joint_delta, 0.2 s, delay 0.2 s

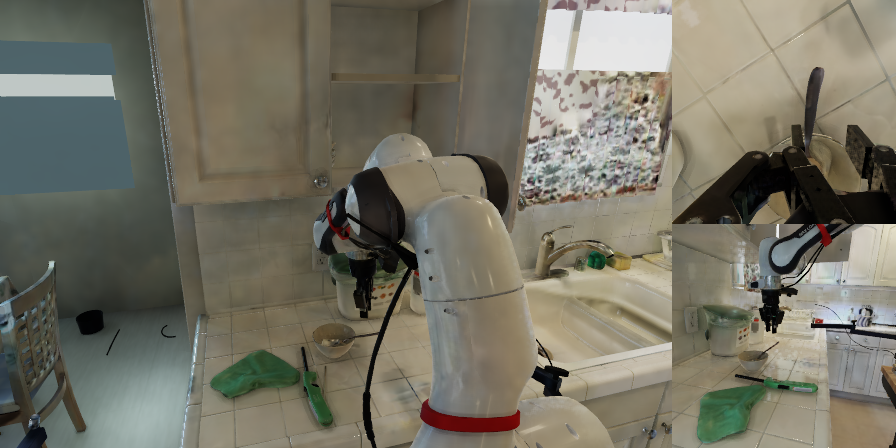R joints 9 25 -13 -102 2 126 -65, 644 -49 159, -2 -7 -100, -86 50 -2, 38. Camera -268 257 730, 92 -22 -31, -24 -97 0

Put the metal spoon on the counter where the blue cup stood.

R494534502487515545477500
